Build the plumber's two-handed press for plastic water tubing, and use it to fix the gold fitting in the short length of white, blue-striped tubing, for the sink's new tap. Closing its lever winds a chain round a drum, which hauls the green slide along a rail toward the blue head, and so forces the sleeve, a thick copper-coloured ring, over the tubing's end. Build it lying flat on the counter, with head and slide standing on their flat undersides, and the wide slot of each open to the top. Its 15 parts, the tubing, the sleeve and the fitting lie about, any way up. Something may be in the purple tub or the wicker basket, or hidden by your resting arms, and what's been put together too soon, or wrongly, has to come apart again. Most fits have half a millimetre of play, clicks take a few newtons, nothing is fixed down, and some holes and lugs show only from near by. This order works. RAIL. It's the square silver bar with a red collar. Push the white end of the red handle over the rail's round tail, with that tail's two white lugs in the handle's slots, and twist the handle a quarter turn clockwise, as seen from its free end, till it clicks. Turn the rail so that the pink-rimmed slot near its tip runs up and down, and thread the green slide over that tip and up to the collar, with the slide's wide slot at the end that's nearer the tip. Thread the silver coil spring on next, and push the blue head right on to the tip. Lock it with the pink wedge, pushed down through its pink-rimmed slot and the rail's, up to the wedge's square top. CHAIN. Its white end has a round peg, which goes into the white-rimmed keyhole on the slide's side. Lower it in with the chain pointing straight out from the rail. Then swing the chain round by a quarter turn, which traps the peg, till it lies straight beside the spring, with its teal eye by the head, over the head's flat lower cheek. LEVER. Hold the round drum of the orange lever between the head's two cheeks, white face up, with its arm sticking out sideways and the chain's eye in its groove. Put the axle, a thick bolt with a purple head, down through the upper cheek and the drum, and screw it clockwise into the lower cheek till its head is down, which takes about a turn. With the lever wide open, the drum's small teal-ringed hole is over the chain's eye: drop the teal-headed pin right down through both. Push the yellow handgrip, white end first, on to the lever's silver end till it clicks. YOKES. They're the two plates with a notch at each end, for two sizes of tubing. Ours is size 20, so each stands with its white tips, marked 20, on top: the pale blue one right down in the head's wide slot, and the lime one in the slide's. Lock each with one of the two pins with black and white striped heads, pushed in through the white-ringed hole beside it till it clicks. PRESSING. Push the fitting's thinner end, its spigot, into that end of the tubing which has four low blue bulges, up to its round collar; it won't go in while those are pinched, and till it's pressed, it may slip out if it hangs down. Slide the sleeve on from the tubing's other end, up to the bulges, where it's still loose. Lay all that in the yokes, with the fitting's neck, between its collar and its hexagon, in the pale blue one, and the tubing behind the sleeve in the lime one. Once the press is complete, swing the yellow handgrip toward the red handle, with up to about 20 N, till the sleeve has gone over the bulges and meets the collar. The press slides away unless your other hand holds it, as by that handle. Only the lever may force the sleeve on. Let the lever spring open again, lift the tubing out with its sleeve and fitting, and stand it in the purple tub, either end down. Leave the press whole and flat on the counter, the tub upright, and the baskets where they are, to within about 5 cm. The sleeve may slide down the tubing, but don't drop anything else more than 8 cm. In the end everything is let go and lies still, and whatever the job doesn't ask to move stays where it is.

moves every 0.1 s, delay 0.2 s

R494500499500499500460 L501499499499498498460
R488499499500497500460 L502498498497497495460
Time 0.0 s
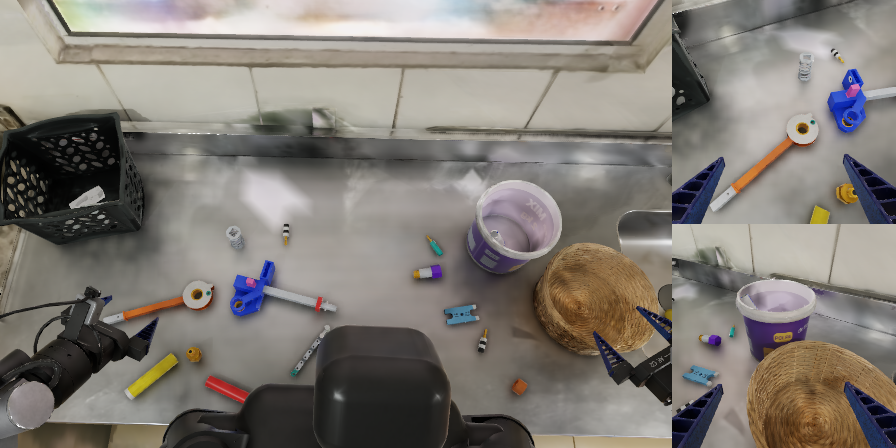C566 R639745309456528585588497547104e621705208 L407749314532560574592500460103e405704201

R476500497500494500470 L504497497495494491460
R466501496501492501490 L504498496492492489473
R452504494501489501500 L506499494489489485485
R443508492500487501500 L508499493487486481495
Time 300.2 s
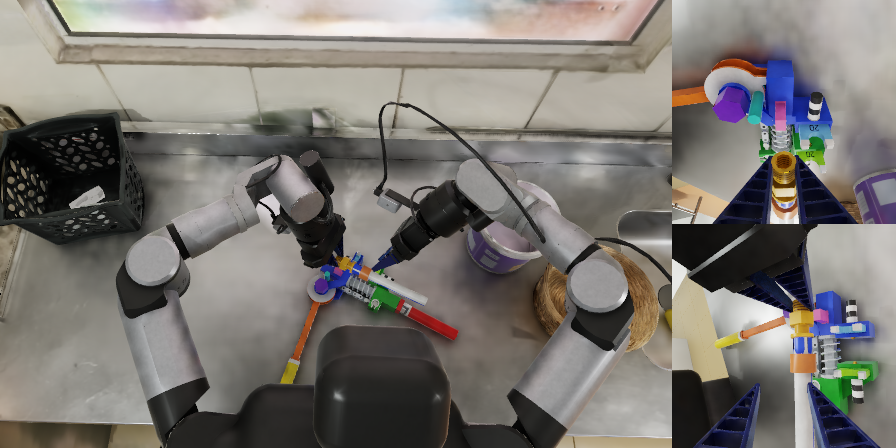C566 R526752337434571473538562569042e602688303 L507770346527595487546499589020e435699317

R515500451495488497500 L504505514501501503490
R518507442495486496500 L504506514501501504490
R520512435494485496500 L504506512501501503490
R521512434494485497500 L504505511501501503490
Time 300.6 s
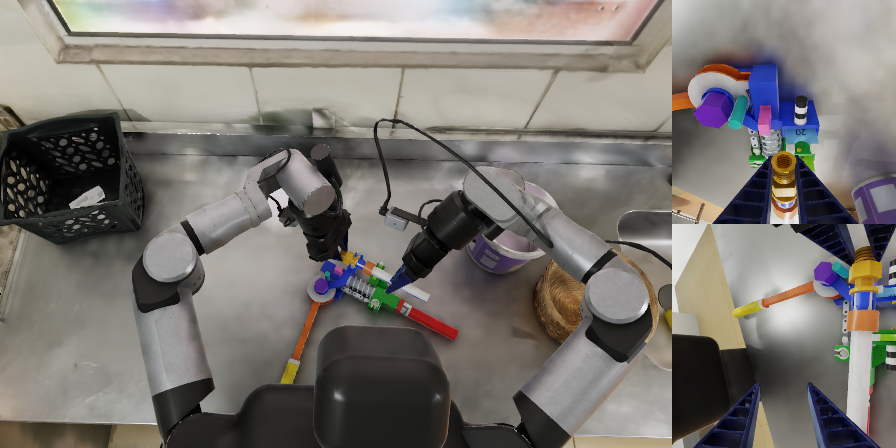C566 R532751319442571459530565570042e607685299 L509772351523597488548500588020e441699318

R523516441497487498500 L501504508
R524519449500489498500 L501503505
R524524469504494497500 L499501502
R523527486507498497500
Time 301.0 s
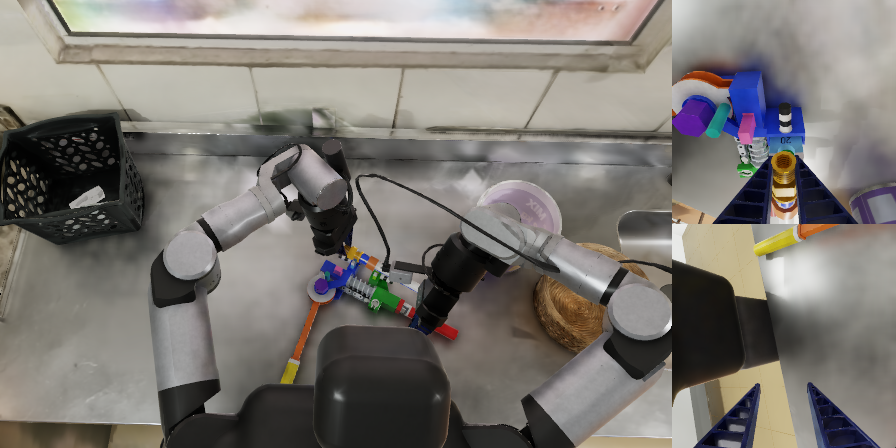C566 R541758295454571447519566572042e613684292 L510774354520597489549500587020e446700319

R521530512510504496500
R520532529513508496500
R518530544514511496500
R517528550513512497500
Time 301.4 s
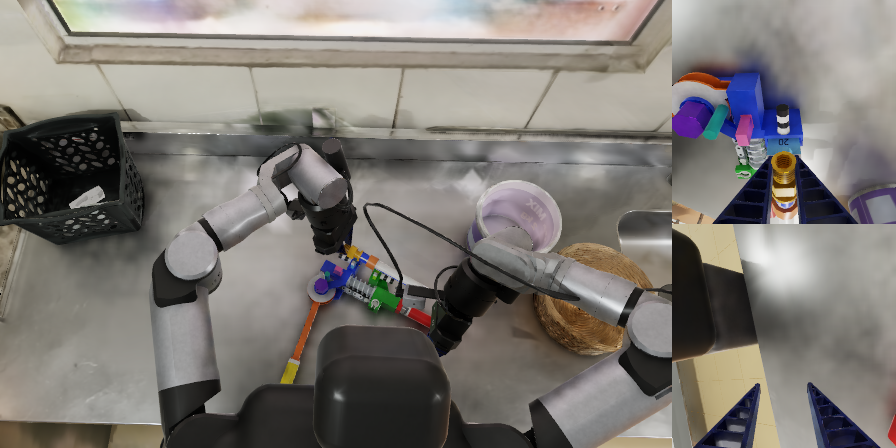C566 R549768296457579457524556580042e618685287 L511774354520597489549500587020e447700319

R513523546511511497500e503511500
R512519537509509498500e503511501
R505512526506505500500
R505509518504503499500
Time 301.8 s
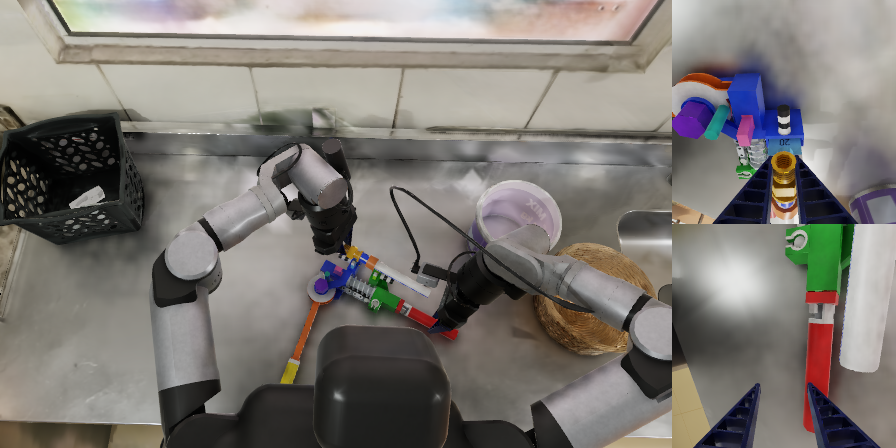C566 R557780316457588481540538583042e620688285 L510774354520597489549500587020e447700319

R502505508
R500502502
hold
hold
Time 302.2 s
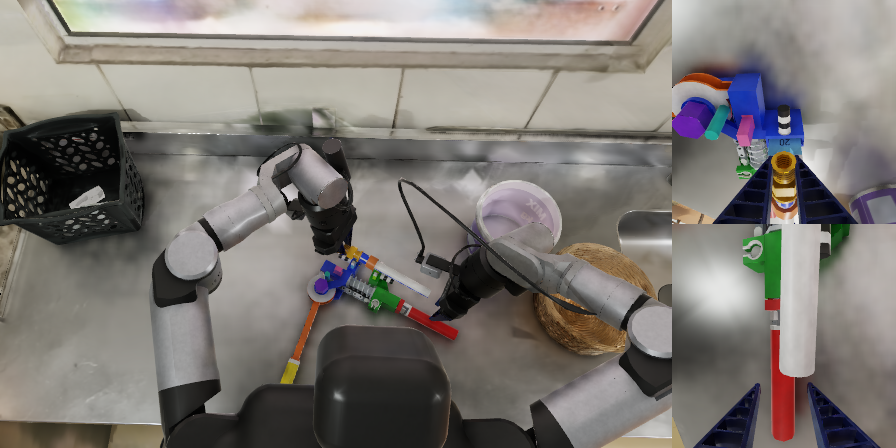C566 R558782321457589485543535584042e620689286 L510774354520597489549500587020e447700319

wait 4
L500502500
L499504501499499500490
L499506501
L500508500499499500490
L501508499
L501508500
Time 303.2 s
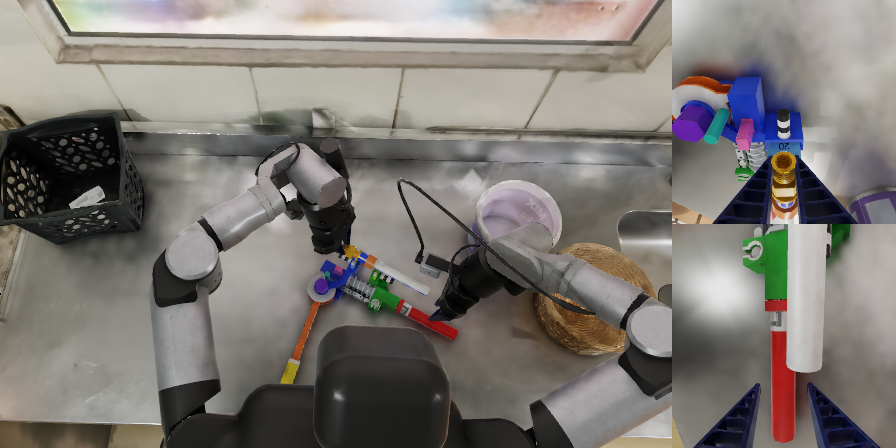C566 R558782321457589485543535584042e620689286 L510775354520597488548501588020e447701319

L501508500
L501507500
L501506500
L501505500
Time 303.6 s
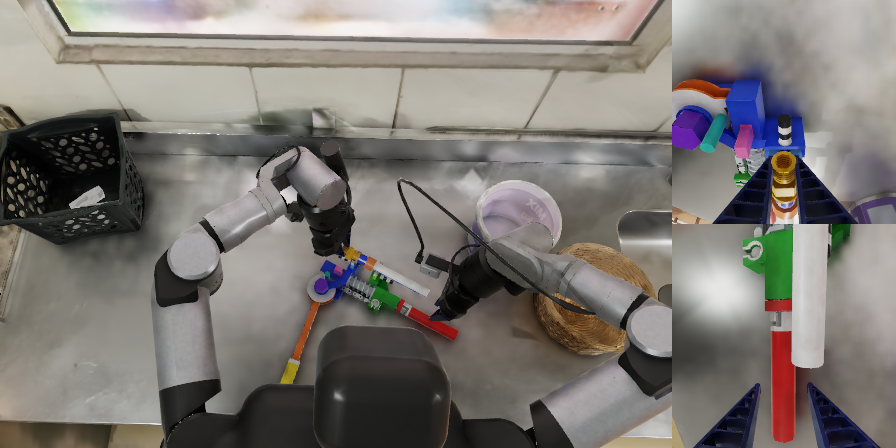C566 R558782321457589485543535584042e620689286 L510778354520597488548501588020e447702319

L501504500
L501502500
hold
hold
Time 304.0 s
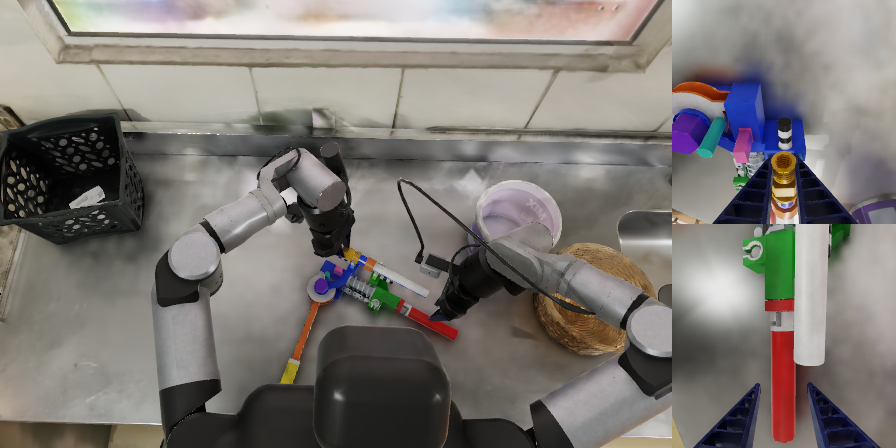C566 R558782321457589485543535584042e620689286 L510779354520597488548501588020e447703319

hold
L500503500
L500504500
L500505500
L501506500
L501506499
L500504499
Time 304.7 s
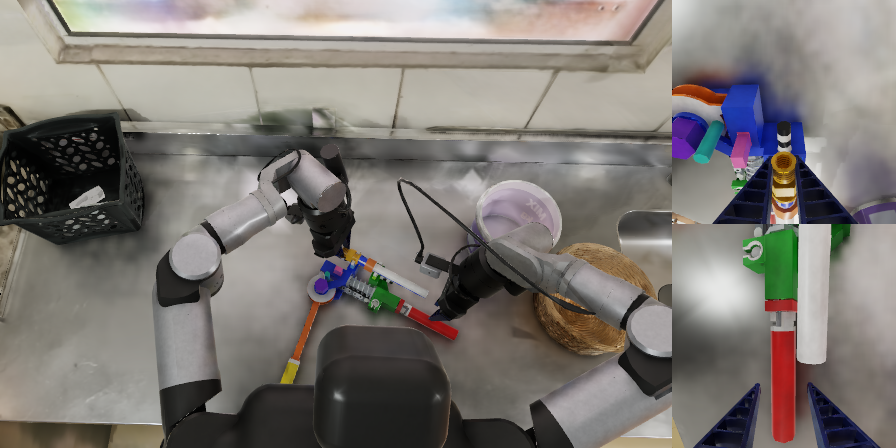C566 R558782321457589485543535584042e620689286 L510780354520597488548501588020e447704319

L500502500
hold
hold
hold
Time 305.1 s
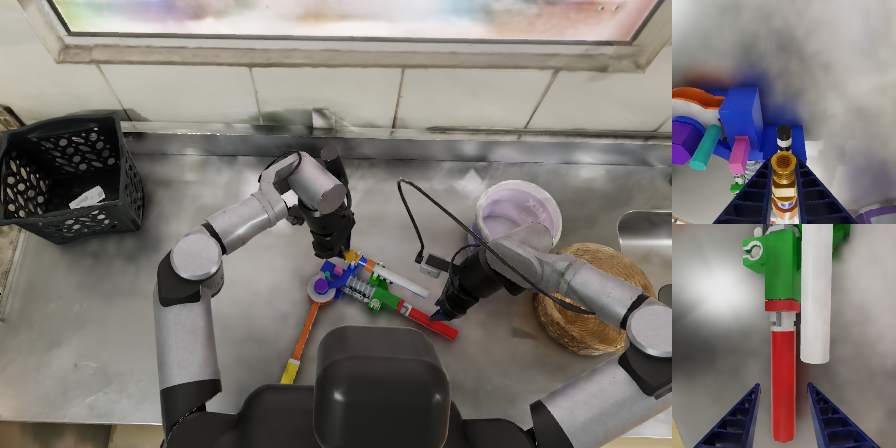C566 R558782321457589485543535584042e620689286 L510781354520597488548501588020e447704319

hold
L500501499500500500514
L500500499500500500514
L500500500500499500512
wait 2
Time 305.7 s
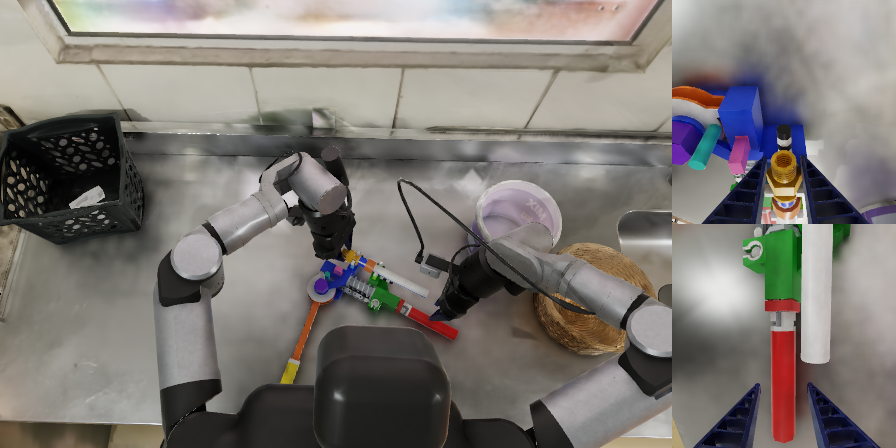C566 R558782321457589485543535584042e620689286 L510782354520597488547501588032e447704319

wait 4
L499496500
L499492500
L497485499500502500500
L497480497500504499500
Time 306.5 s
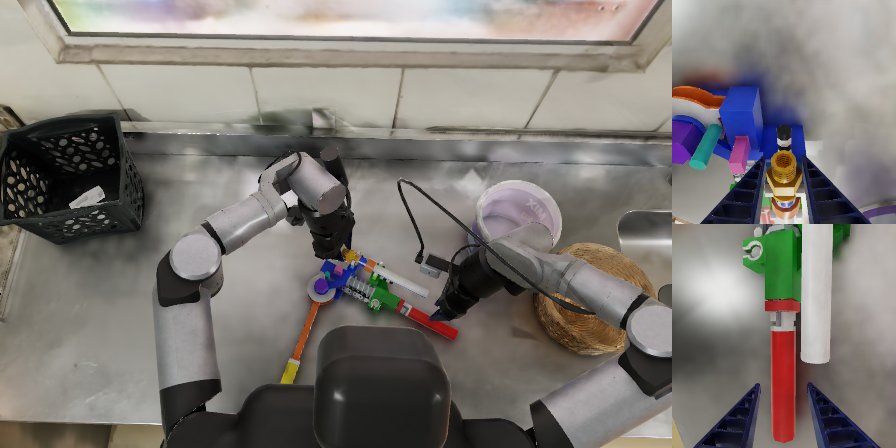C566 R558782321457589485543535584042e620689286 L510781354520597488547501588032e446703319

L492479489499509498500
L489481481499514497500
L484488470499521496500
L480495460498527495500
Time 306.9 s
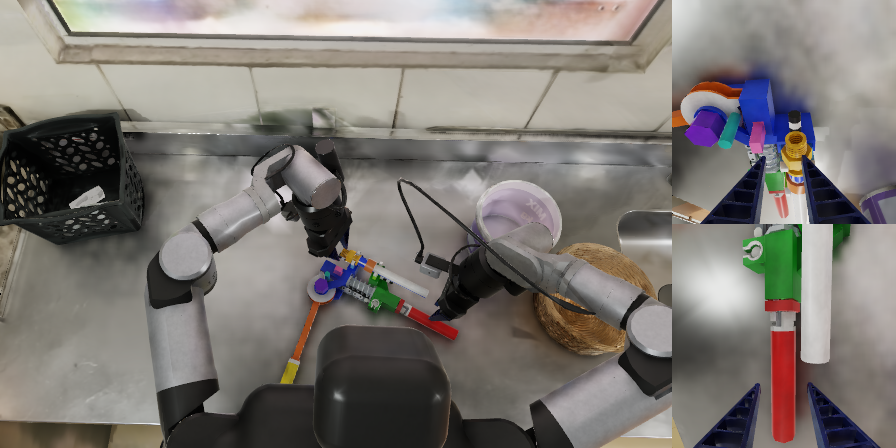C566 R558782321457589485543535584042e620689286 L506773350521597485557500582032e441701318

L476503449497531494500
L475507444497533492500
L474511439497533491500e463520484
L474512437497532490500e465522482
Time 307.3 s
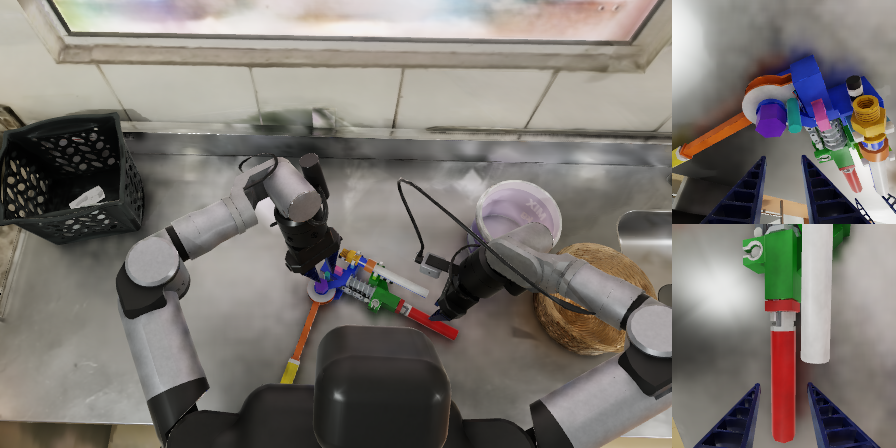C566 R558782321457589485543535584042e620689286 L496773332520594473586495550032e429702314

L475512434496532488500
L475512433496531488500
L477512435496529488500
L477512436495528488500
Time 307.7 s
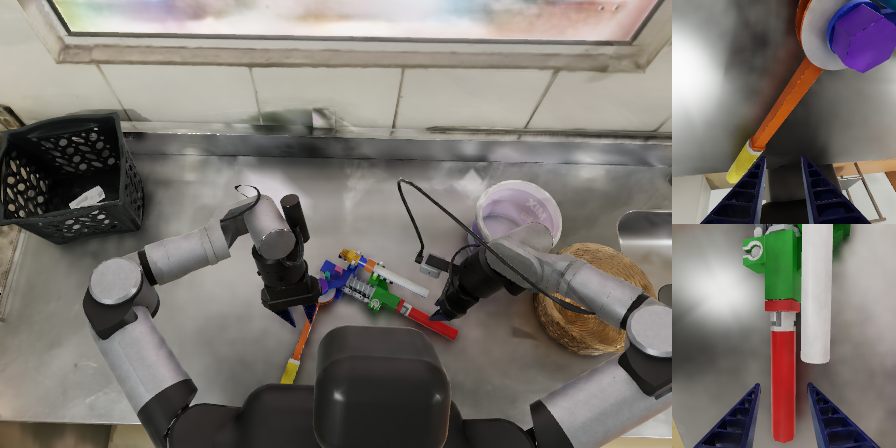C566 R558782321457589485543535584042e620689286 L486778309520590461598484512032e416708308

L481511446496523489500
L485510455497519491500e485515482
L489507469498513494500e490513487
L493505478498508495500
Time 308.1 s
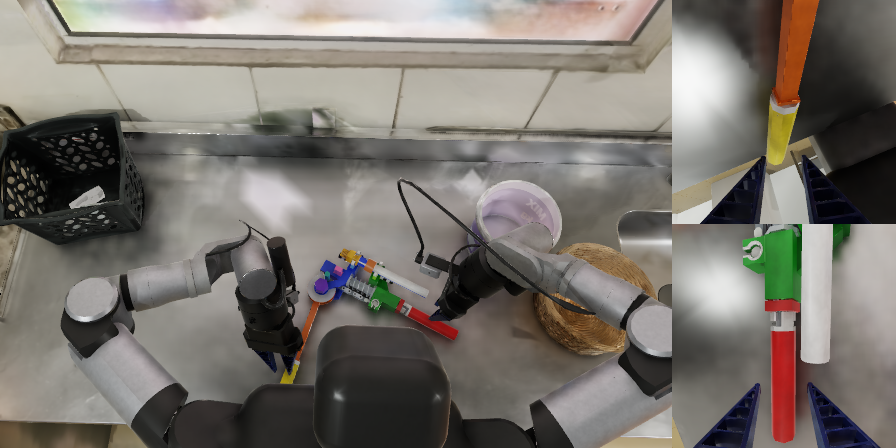C566 R558782321457589485543535584042e620689286 L476783284517584449591466475032e407713300

L497503491499504498500
L500501497
hold
hold
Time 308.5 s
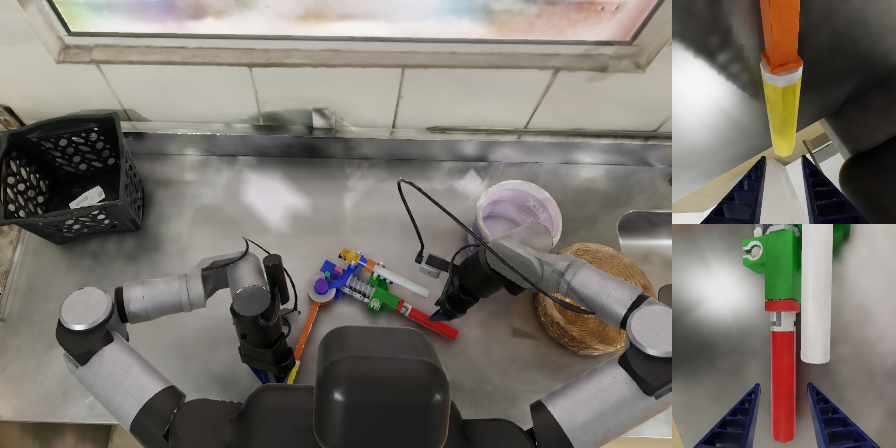C566 R558782321457589485543535584042e620689286 L474784279516582446587462469032e404715298

hold
R499503499 L500503498500500500509
R497507498 L501506496500500500509
R494514497 L503512490500500500505
R492519495499500500500 L504517487
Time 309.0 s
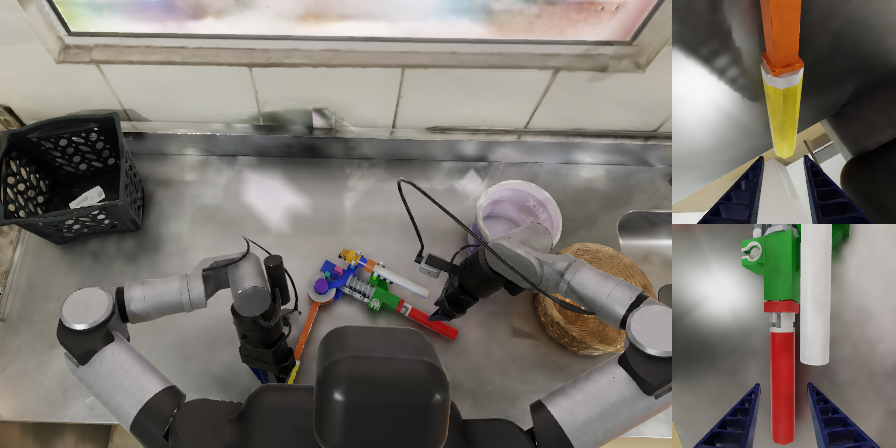C566 R558784321457589485543535583042e620690287 L474786278516583446587463469040e405716298

R492519495 L503516485
R493517495 L503514487
R495511497 L503509491
R498506497 L502505494
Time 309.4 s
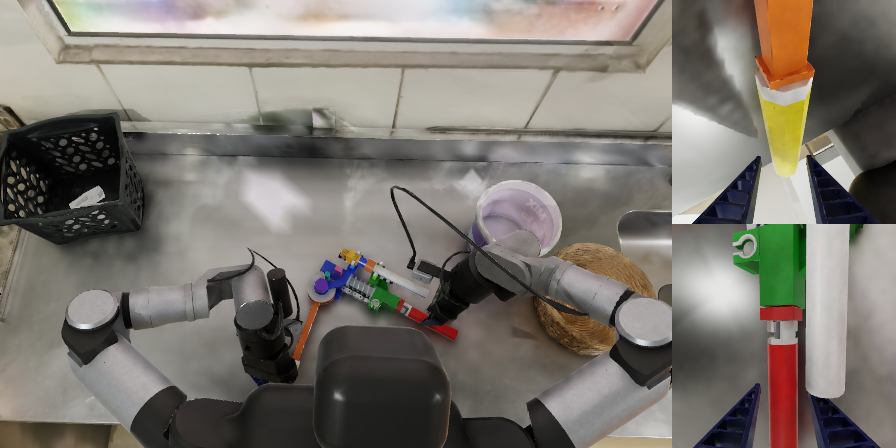C566 R554791320457589485543535583042e618692289 L475792274516583447587463469041e405719297

R499502499 L501502498
hold
hold
hold
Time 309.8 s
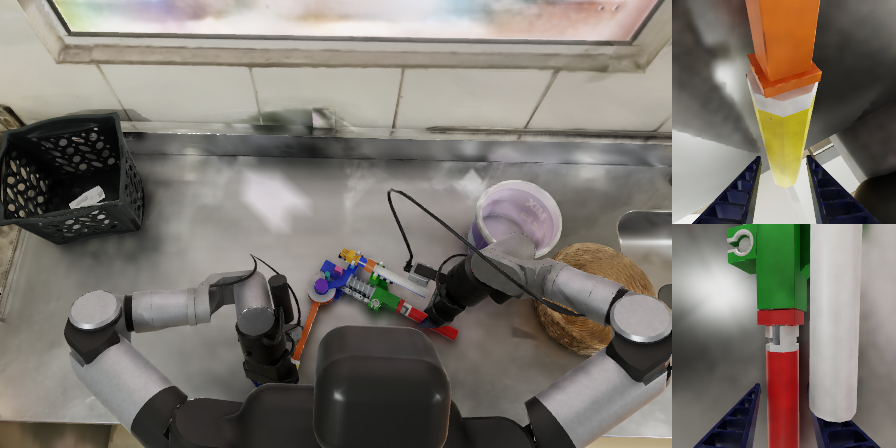C566 R554792319457589485543535583042e618693290 L475793273516583446587463469041e405721297

R500500500500500500460 L501500499500500499460
R500500500500500500460 L501500499500500499460
R500500500500500500473 L500500500500500500473
R500500500500500500476 L500500500500500500475
R500500500500500500476 L500500500500500500475
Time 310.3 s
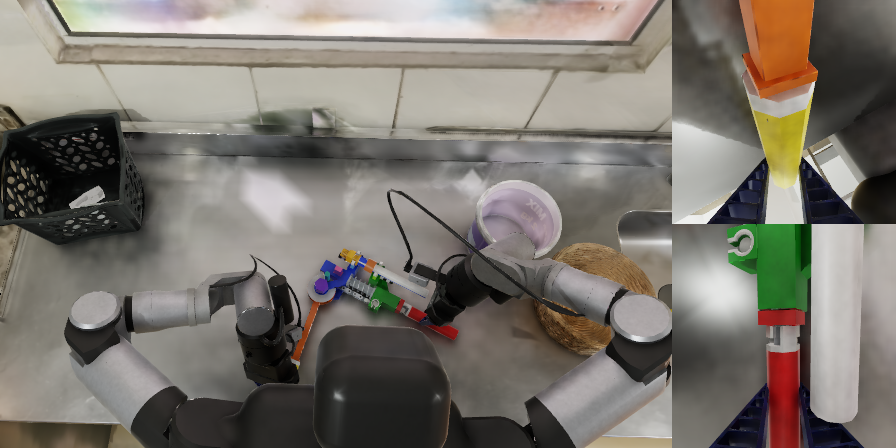C566 R554792319457589485543535583026e618693290 L475793272516583446587462469026e405721297

R500500500500500500476 L500500500500500500475
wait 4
L506500499500497500490
L513500498500494500490
L526500496500490499490
L535500495500486499490
L543500496500482500490
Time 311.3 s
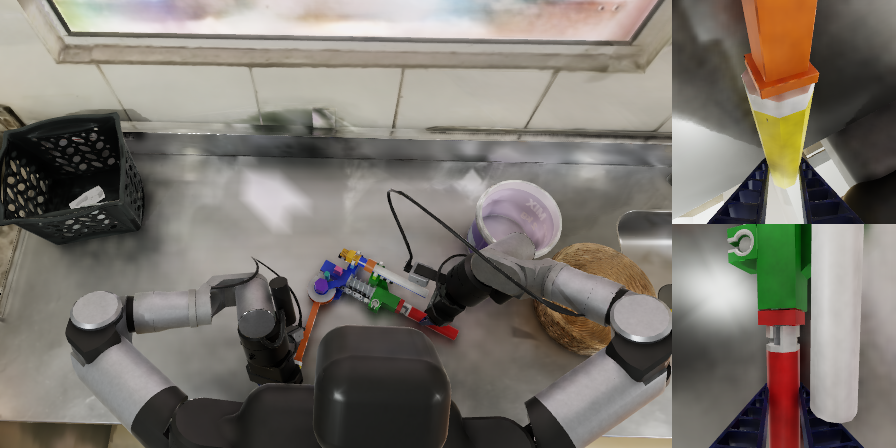C566 R554792319457589485543535583026e618693290 L481793271521582447590463477026e406723297

L548500498501480499490
L547500502501481499490
L544500504501483499490
L541500508501484499490
